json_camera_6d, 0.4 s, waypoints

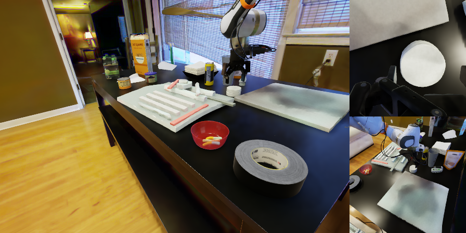R 319 -181 892, 6 90 43, -96 17 -21, 88. Camera 337, -6 -89 -46
{"arm": {"position": [0.319, -0.181, 0.892], "rotation": [0.265, 0.405, -0.875, -0.962, 0.169, -0.213], "gripper": 0.088}}

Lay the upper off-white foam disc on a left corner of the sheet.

{"arm": {"position": [0.320, -0.158, 0.913], "rotation": [0.266, 0.423, -0.866, -0.962, 0.172, -0.212], "gripper": 0.088}}
